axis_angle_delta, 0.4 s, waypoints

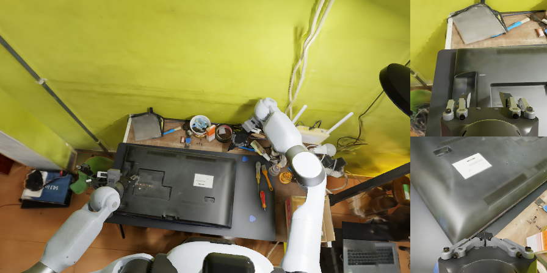R 553 -37 69, -34 46 -82, 65 75 15, 0. L 392 402 81, 59 -3 -81, -4 -100 0, 55. Camera 75 47 1252, 42 3 -91, 9 -100 1

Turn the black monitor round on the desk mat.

right position: 0.1 -0.3 -0.4; rotation: -0.71 -0.68 0.18 0.3
left position: 0.2 0.1 -0.6; rotation: 0.52 0.75 0.41 0.3; gripper: 5.4
